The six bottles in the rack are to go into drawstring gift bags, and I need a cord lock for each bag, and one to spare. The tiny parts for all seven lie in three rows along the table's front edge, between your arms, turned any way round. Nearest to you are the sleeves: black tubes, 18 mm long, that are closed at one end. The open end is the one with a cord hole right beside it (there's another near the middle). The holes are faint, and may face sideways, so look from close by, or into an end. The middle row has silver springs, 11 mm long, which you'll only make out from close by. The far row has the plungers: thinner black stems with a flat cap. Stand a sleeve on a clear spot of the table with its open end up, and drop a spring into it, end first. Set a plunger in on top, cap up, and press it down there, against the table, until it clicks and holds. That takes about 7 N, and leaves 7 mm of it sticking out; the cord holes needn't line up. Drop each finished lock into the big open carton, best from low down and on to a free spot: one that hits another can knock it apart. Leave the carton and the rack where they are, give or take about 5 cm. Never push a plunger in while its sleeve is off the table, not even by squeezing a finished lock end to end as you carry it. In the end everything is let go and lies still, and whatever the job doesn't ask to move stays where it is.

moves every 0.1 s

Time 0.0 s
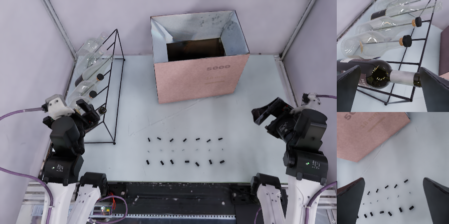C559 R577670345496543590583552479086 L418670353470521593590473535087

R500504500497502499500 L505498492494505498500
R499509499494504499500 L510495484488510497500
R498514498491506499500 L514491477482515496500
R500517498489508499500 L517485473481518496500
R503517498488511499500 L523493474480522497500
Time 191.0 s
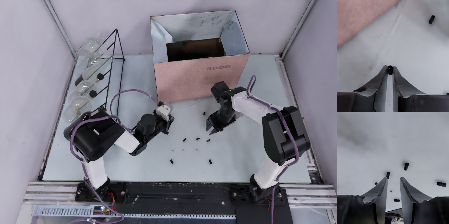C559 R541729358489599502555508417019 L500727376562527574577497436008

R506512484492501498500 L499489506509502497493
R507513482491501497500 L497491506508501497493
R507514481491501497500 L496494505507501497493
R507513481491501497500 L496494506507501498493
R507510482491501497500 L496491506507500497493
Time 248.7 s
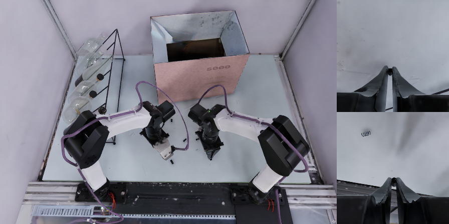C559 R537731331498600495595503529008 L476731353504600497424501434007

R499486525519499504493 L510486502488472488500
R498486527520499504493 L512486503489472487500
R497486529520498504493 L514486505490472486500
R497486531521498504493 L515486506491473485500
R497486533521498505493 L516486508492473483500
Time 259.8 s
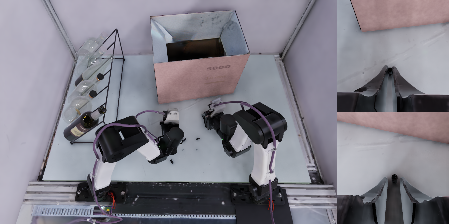C559 R537734385459524588591500542019 L498729377502518598600499498007

R499497501
R499497501
R500497501
R500498501
R500498501
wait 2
L496512497497502505494
L492525493494503509494
L488535490491504514494
L484545486487504519494
L479551483485505523494
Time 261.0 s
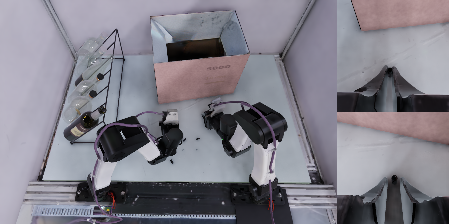C559 R537734386459524588591500542019 L497729377503518598600498498006

L475557480482505526494
L476556480482505526494
L476553481483505525494
L484538487488503518494
L491523493493502511494
L496510498497501505494
L501497502501499499494
L501498502500499500514
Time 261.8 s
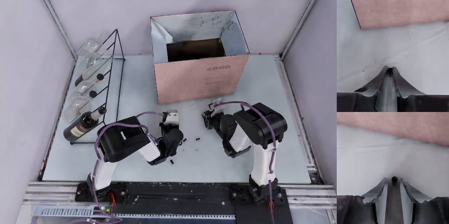C559 R537734386459523588591500542019 L497730377503518598600499497006

L501499501500500500514
L501499501500500500513
hold
hold
hold
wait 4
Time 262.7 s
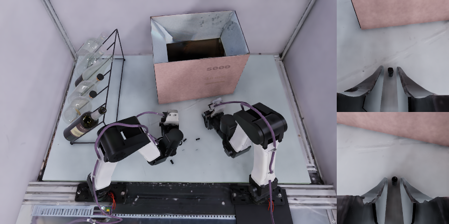C559 R537734386459523588591500542019 L497730377503519598600499497019

L502499501
L502499501
L502498502
L502498501
L502498502
L502498502
L502498501
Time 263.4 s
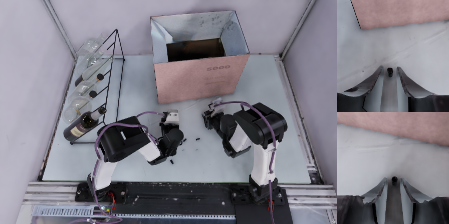C559 R537734386459523588591500542019 L498730377503519598600499497019

hold
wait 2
R501495498 L499491497499501500500
R501489496 L499482494
R502479493 L494478487493508501500
R504472490 L489474481489513499500
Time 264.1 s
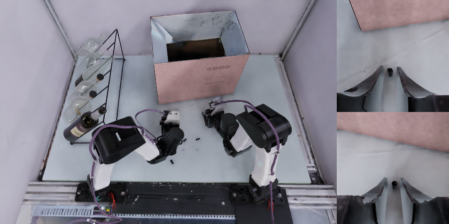C559 R536728386458520589591500542019 L498726375506521598600500493019

R494475486498496499500 L480479471485517500500
R485487481495492498500 L472492464482518503500
R484505481492492496500 L473507470483514506500
R476513480491491496500 L471513467483513508500
R472512482493491496500 L470514464483514509500
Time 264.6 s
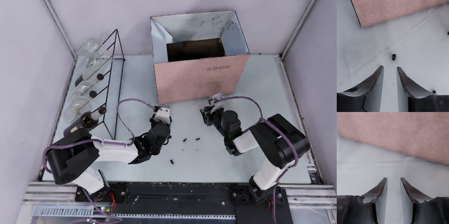C559 R532720383453520586588500548019 L492717365525535590597497474019

R469506484495491497500 L466513462484513508500
R468500487497492499500 L464507461485513507500
R469499488498493499500 L464508460485513508500
R469500488499494499500 L463513457484514511500
R468502488499494500500 L461515456483515513500
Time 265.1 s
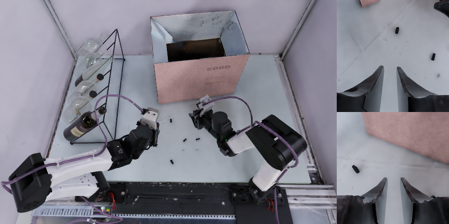C559 R520720378444521580582500558019 L483712354537545582592494461019

R469505489498495499500 L461517455483515515500
R472509490497495499500 L462518456483515515500
R474512490497496499500 L464515457484516515500
R477514491497496499500 L468509461485516514500
R480514492497497499500 L473503466487515512500
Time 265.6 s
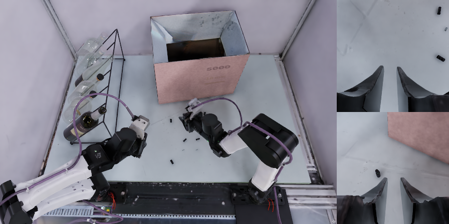C559 R508721374437522574576499565019 L470712339543562565584498446019

R486509495 L481502475490512509500
R488505496499498501500 L484502478491511509500
R489505497 L486502481492510508500
R489506496499498501500 L488498484493510507500
R489507495 L490496487494509505500
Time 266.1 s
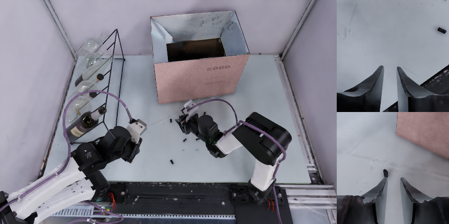C559 R504723373435523572574499567019 L464711333544572554578499437019

R492504496 L493497491496507504500
R492505497499498501500 L494498492497507504500
R492507497499497501500 L495498492497508504500
R492507497499497501500 L496497494497507503500
R493509496499497500500 L497497496497506503500
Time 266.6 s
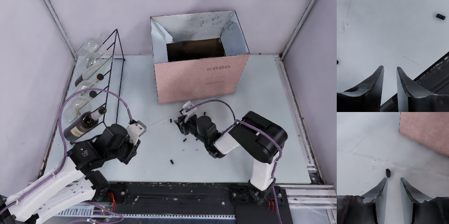C559 R503725373434523571573499568019 L462710330544576548574500432019

R493509495498497500500 L498498497498505503500
R493507496499497500500 L498499498498504502500
R494505496499497500500 L499499499499503501500
R494503496 L499498500
R495502496 L500498501
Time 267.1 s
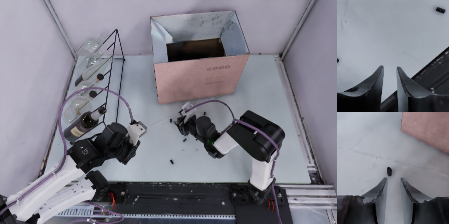C559 R503727373433524570572499569019 L461710329544578544571500429019

R495502496 L501498501
R495502496 L501498501
R496502497
R497502497
R498501499
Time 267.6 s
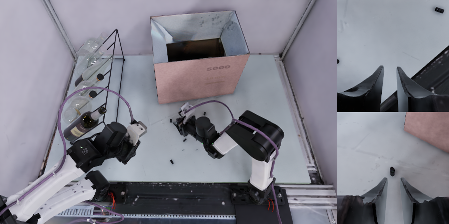C559 R502727372432524569571500570019 L462710329545578544570500429019

hold
hold
R496505504
R493509507
R491512509
